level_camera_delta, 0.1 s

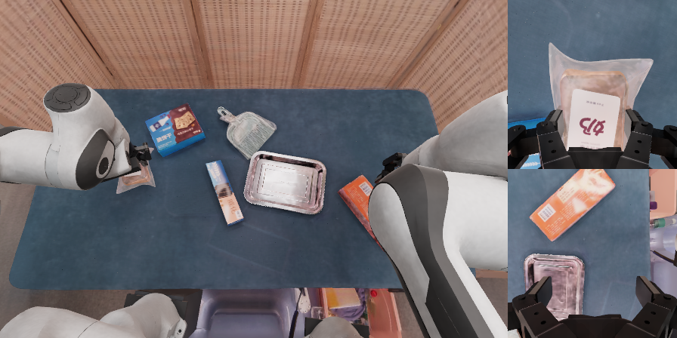R 268 533 131, -1 100 -1, -12 -1 -99, 85. L -332 698 272, -9 100 1, -93 -8 -37, 57. Camera 839, 1 93 36, 100 -1 0

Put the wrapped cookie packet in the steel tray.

L635504551499529499499
